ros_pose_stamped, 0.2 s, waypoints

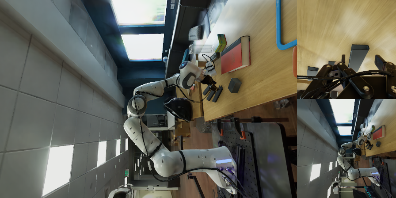R 477 249 45, -30 50 -81, -85 -53 -1, 66. Camera 193 -828 516, 18 98 4, 0 4 -100
pose: {position: {x: 0.4766, y: 0.2492, z: 0.0454}, orientation: {x: -0.833, y: 0.461, z: 0.264, w: 0.154}}
gripper: {position: 0.0658}

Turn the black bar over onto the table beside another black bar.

pose: {position: {x: 0.4856, y: 0.2240, z: 0.1240}, orientation: {x: -0.846, y: 0.471, z: 0.218, w: 0.120}}
gripper: {position: 0.0657}
